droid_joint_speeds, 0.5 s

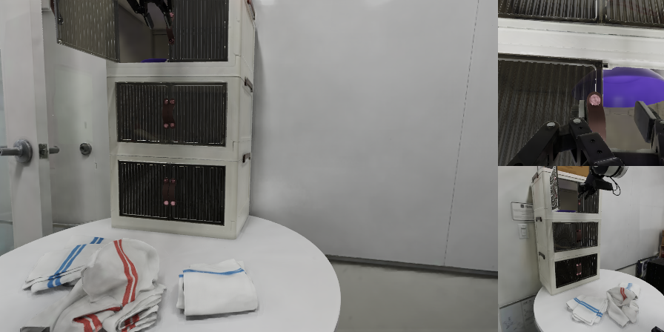R joints 26 4 -23 -99 1 153 -1, 758 40 669, 78 1 -63, -4 100 -3, 51. Camera 47 -354 347, 98 16 -12, 16 -99 3

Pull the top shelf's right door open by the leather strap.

[0.00, 0.00, 0.00, 0.01, -0.01, -0.02, 0.01, 0.42]
